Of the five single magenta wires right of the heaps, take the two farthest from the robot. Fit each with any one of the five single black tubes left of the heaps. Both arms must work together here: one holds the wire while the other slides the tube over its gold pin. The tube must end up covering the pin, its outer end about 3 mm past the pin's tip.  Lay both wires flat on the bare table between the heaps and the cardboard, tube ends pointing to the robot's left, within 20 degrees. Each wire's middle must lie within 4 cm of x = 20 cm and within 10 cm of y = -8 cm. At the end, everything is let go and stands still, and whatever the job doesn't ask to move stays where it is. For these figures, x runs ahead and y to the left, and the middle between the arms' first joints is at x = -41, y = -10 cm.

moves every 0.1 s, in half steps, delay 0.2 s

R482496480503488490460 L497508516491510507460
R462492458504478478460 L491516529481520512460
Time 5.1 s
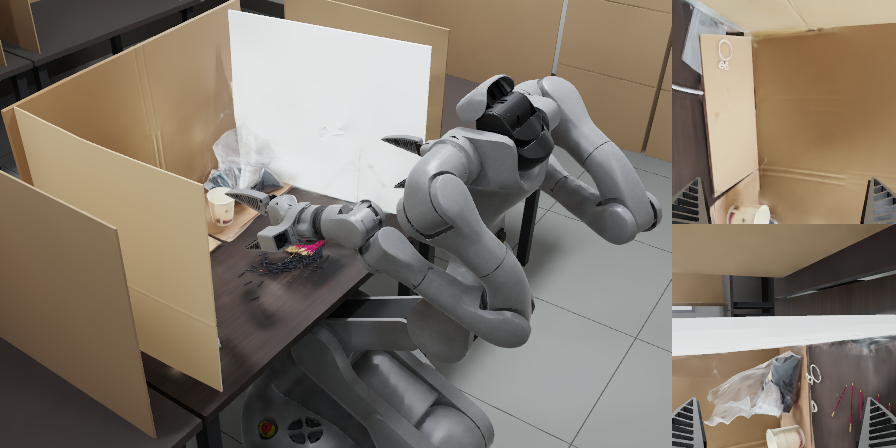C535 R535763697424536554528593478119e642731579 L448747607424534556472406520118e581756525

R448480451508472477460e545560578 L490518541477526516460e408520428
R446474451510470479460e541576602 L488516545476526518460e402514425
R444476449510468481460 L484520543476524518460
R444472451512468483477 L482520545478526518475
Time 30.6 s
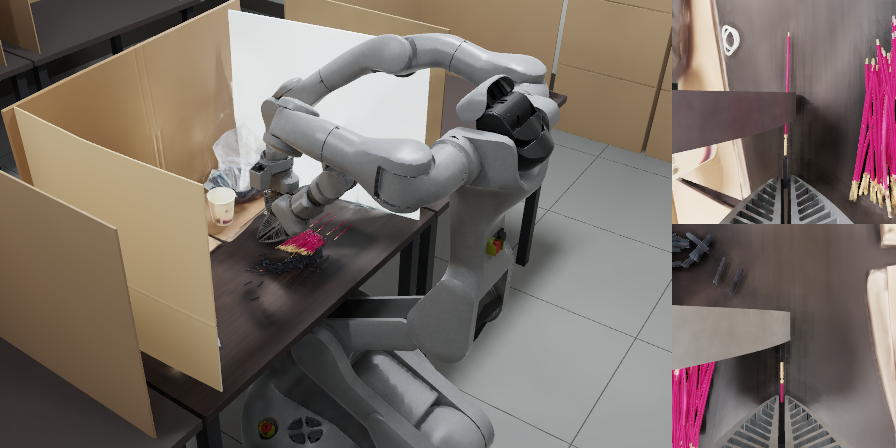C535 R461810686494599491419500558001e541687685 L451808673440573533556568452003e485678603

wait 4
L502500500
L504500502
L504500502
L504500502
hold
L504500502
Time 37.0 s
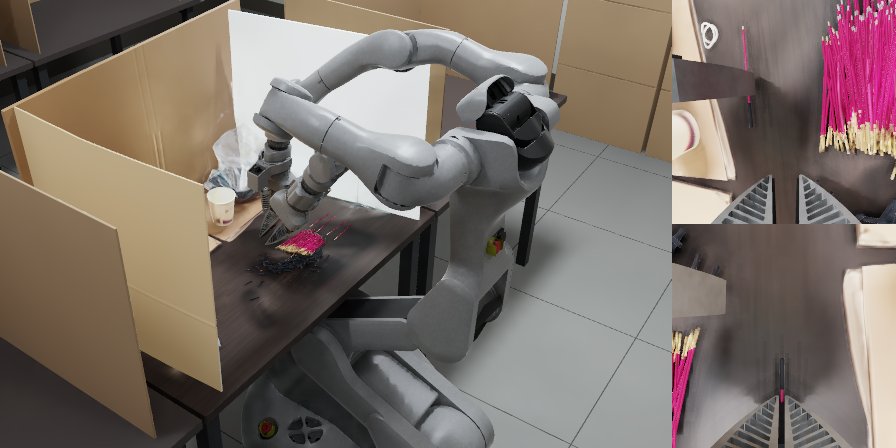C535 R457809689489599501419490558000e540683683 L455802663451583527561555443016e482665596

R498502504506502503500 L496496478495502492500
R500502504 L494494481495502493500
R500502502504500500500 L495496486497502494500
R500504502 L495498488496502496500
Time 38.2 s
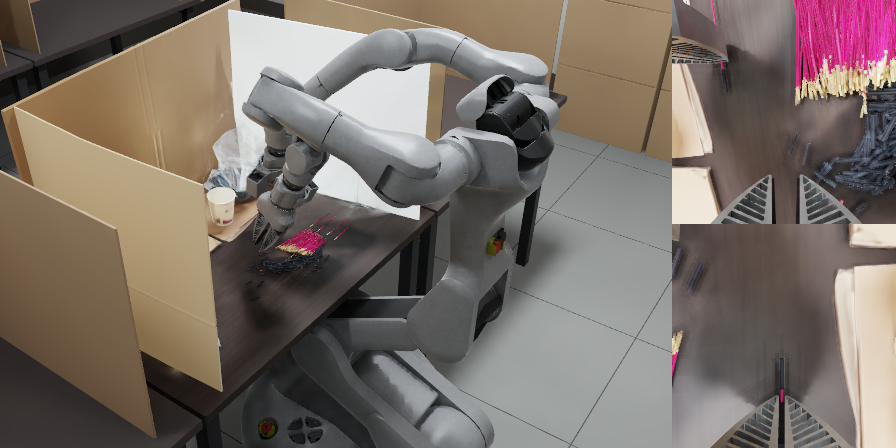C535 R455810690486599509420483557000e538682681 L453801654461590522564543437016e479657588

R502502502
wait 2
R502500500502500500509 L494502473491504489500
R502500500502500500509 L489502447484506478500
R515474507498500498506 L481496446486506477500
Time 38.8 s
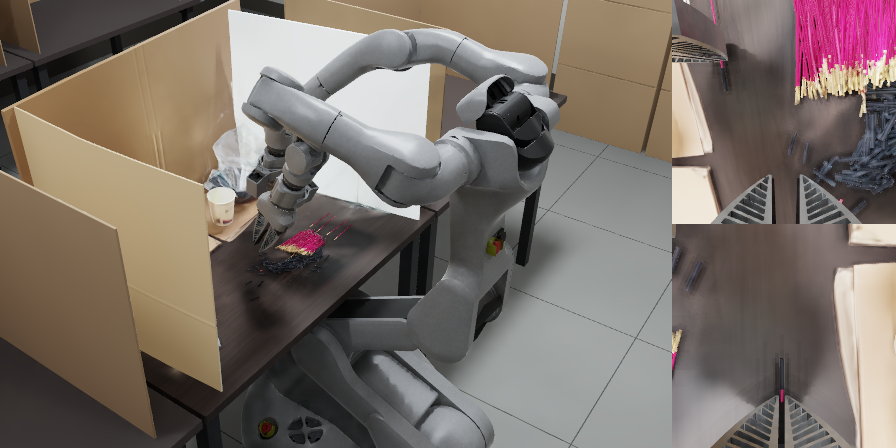C535 R456810690486599509420483558002e539681681 L453801653463591521565541436016e479656587

R526450518496502496500 L480496454488504477500
R522452522 L487498469491502483500
R536472529496504496511 L487500471491504485500
R557486535493504491511 L485506461490504481500
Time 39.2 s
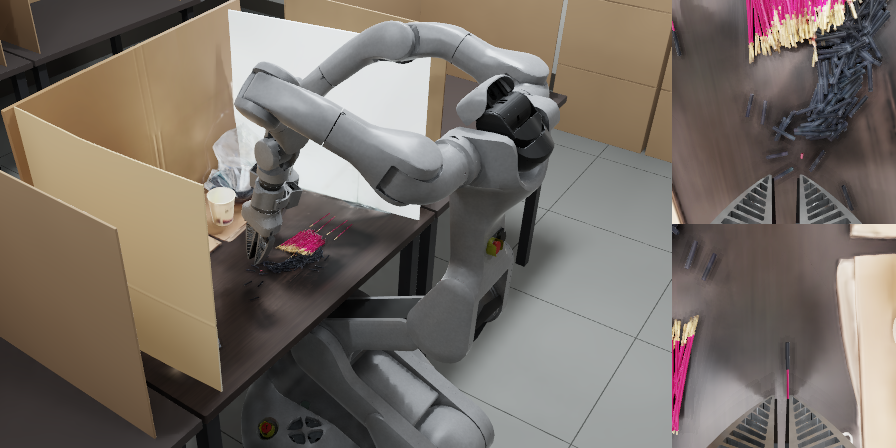C535 R459804691488599508420486558007e540677683 L451802641479597512567523429016e477652581

R551490533493504491506 L485504469491502485500
R554498527495502492500 L483510470491502485500
R558506523497502494500 L483518466489502483500e483528492
R556508521497502494500 L485520467491502483500
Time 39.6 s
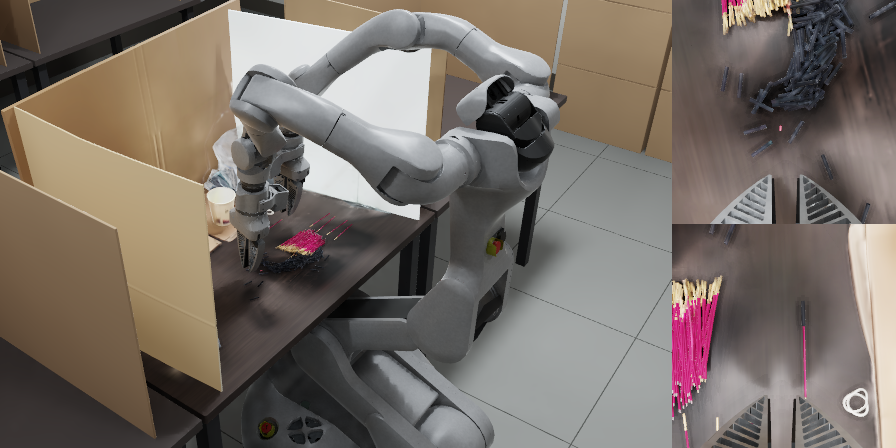C535 R469802696494600504421493561017e544672687 L448803634491599505567510426017e476653578

R533504515 L494514481495500490500
R526504502498500498500 L497506494
R528506496
R528508498500502498500
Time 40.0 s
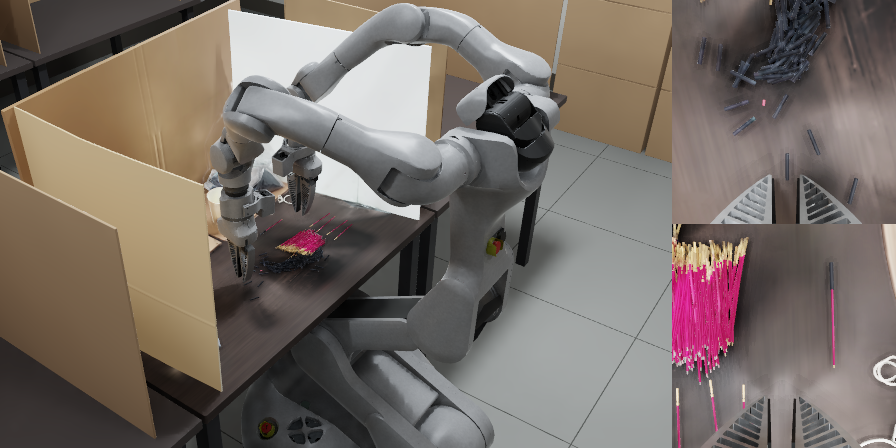C535 R478803699498600501421497562017e548670691 L445806628500600500567500425017e473657577

R522506498
R520504502e511502511
R518504504500500498500e511502513
R514504501
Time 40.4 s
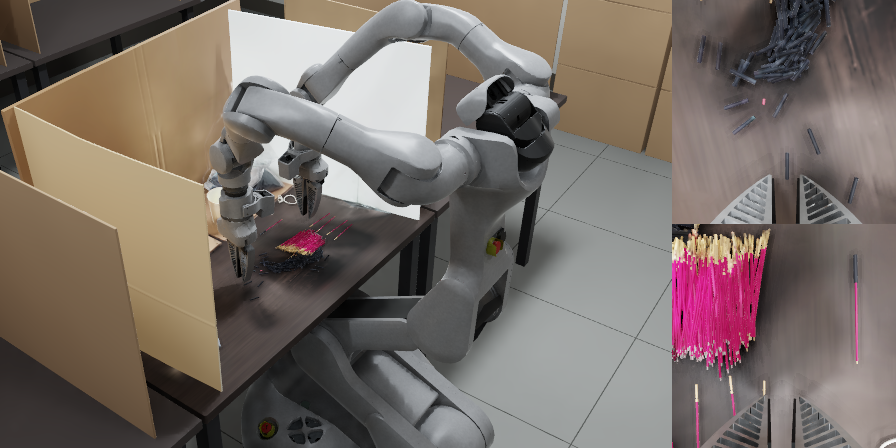C535 R482804697499600501421499562017e549669692 L445806628500600500567500425017e473657578

R514506497
R512504499
R510502501500502500500
R510502501
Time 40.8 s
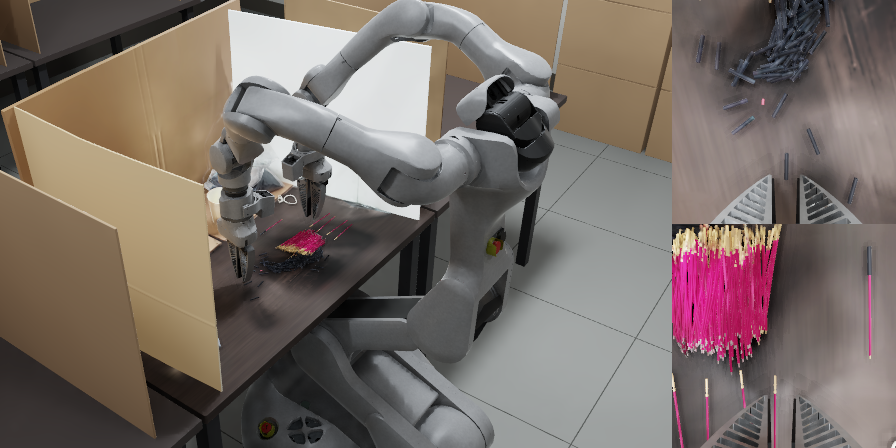C535 R484805696499600500421500562017e551669693 L445806628500600499567500425017e473657578

R508502503
R506500505
R504500504
R504500504
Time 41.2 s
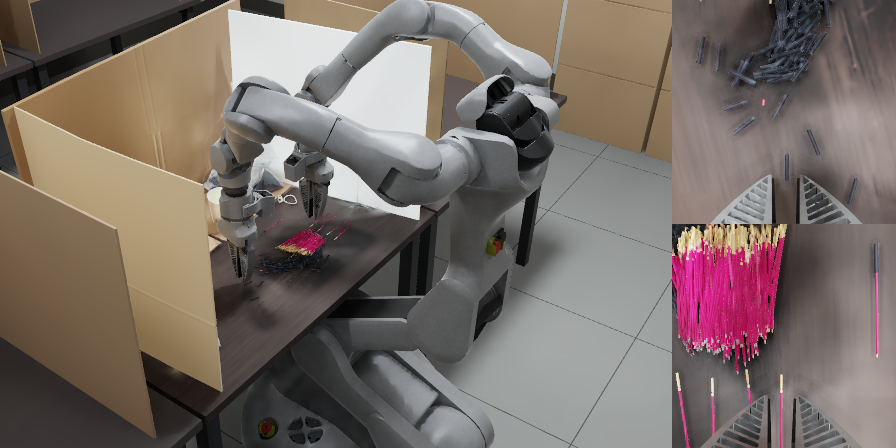C535 R485805696499600500422500562017e551669694 L445806628500600499567500425017e473657578

R504500504
R502500504
R502500504
R502500504
hold
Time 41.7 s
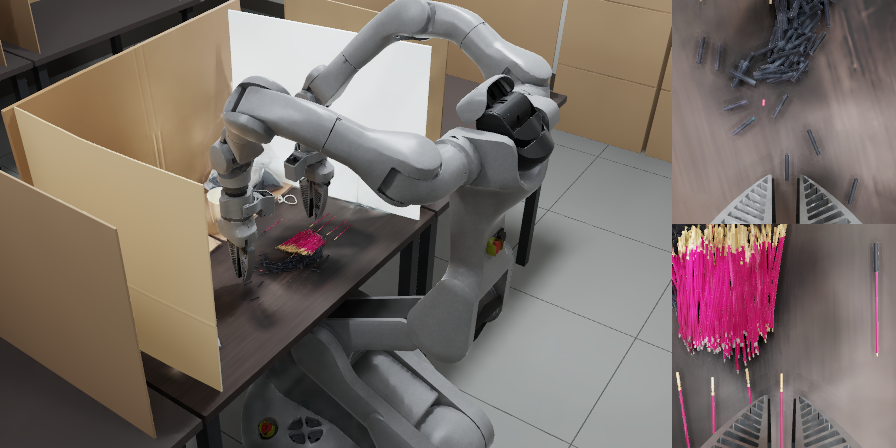C535 R486805696499600500422500562017e551668694 L445806628500600499567500425017e473657578

hold
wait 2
R500508500500500500495 L500510500500500500495
R498514498500500500495 L502516498500500500495
R498518498 L502518500500500500495
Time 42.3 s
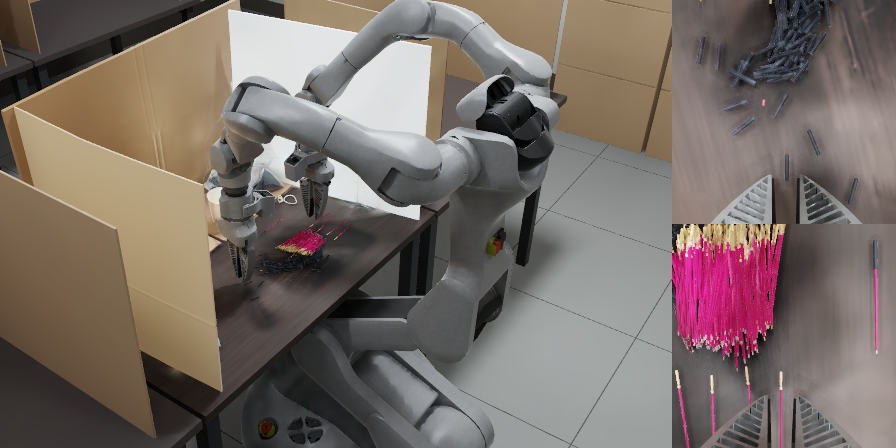C535 R486806697499600500422499562016e551668694 L445806628500600499567500425016e473657578

R498516496 L500514500
R498514496 L498512500
R498512496 L498510500502498500500
R496512496 L498510500
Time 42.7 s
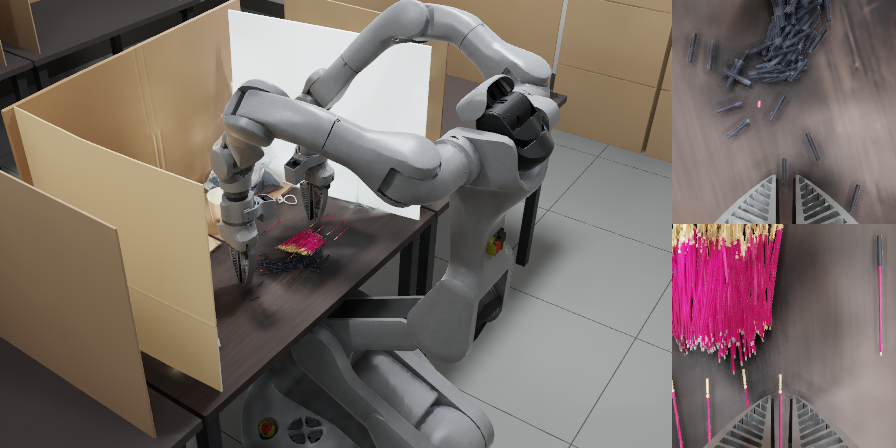C535 R486808697499600500422499563012e551670694 L446809628500600499567499425011e473659579

R496512496 L500510500
R498510496 L500508500
R498508496 L500506500
R498504496
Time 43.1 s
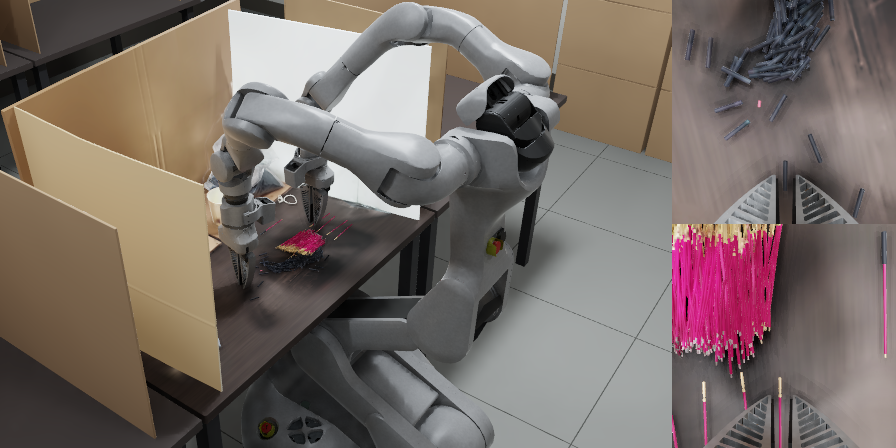C535 R486810697500600500422499563012e550672694 L446811628500600500567500426011e472660579

R496502498
R496502498
R498502496
R498502496
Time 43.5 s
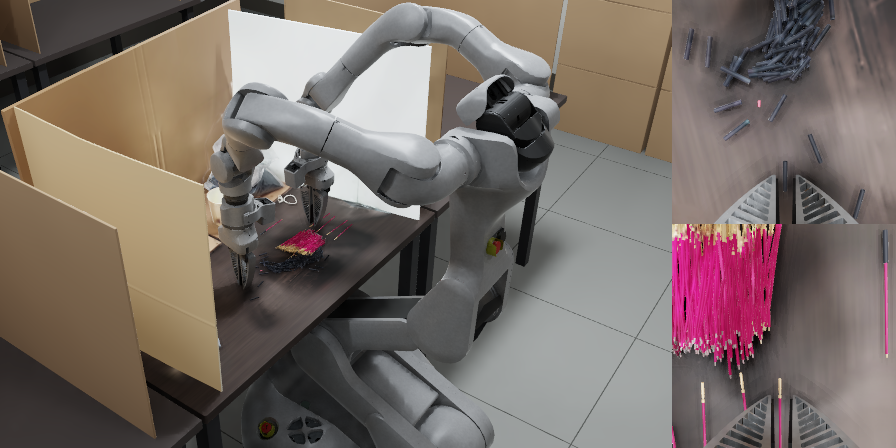C535 R486810697499600500422499563012e550672694 L446811628500600500567500426011e472661579

hold
hold
R500502498498500500495 L500502502500500500495
R500502498498500500495 L500502502500500500495
L500502502500500500495
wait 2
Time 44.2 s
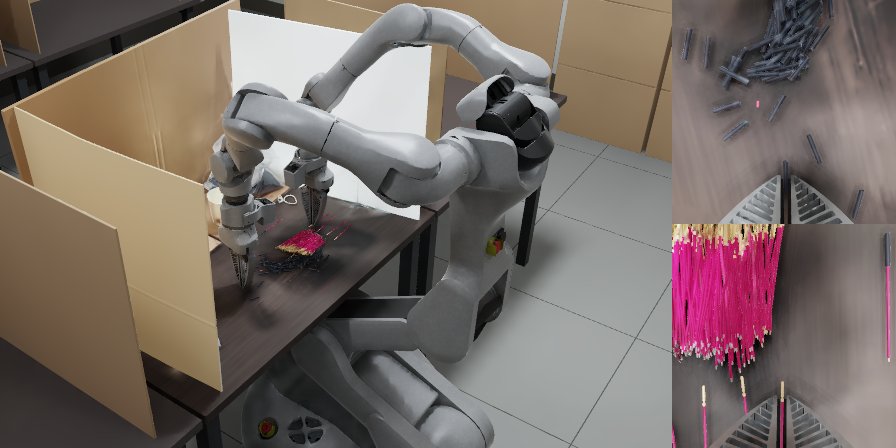C535 R485811696500600500422500563003e550672694 L446811628500600499567499426003e472661579

hold
R500500500500500500496 L498500502502500500505
R500502500
R483486507 L498476518509496515500
R465472511 L499452536516494527500
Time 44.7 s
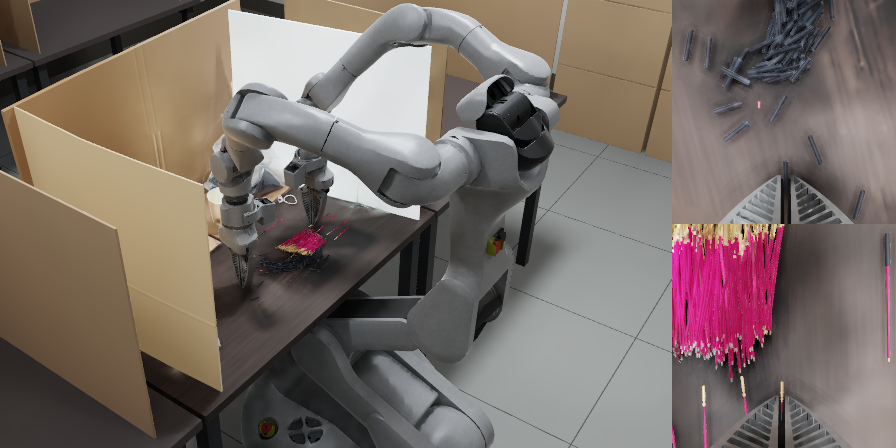C535 R485811696500600500422500563001e550673694 L446811628501600500567499426003e472660579

R449470504498496504500 L500452548517494532500
R445476489495496506505 L497466552519494532500
R446486479494496503500 L501482554517492532500
R446492473494496503500 L503490556517490530500
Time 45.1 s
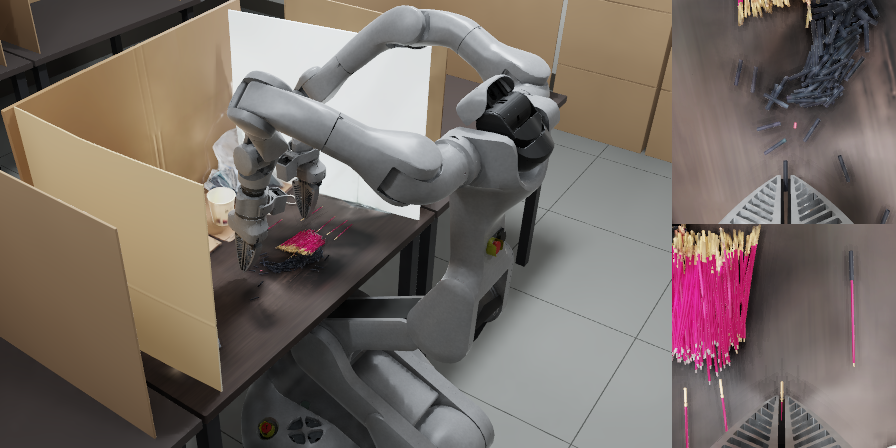C535 R479806698499600499422500562001e548674692 L446805638482598511568521429003e474655578

R449500467493496505500 L509504557517492530500
R451504464494496503500 L511510555516492527500
R470504473 L511514529507496515500
R474506474498496502500 L511516531507496515500e499552530
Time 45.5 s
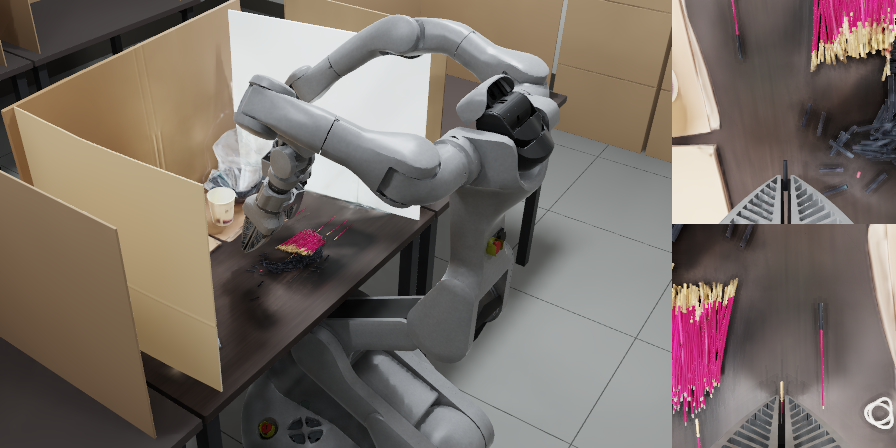C535 R468805693496600494420500561001e545679689 L445801652460588524565546439003e475659583

R473506469498496504500 L510510551514494519500e506562543
R473508469 L516520542511494517500
R478508474 L517520536507496513500
R484506477496500500500 L515520529503498508500
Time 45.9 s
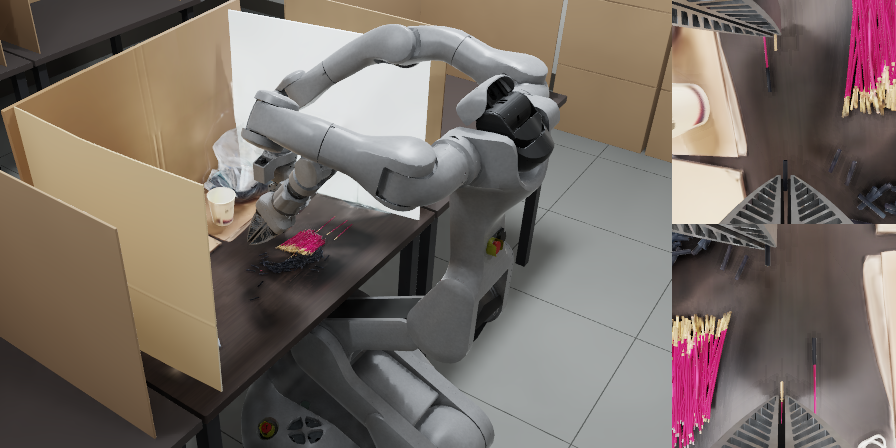C535 R463806689494600493419500559001e542683687 L447802662448580530560559446003e476669590

R488506481 L514516523502498504500
R489506483 L512512519502498504500e524508528
R491504483 L509510513e524504526
R493502487 L505504514502500504500
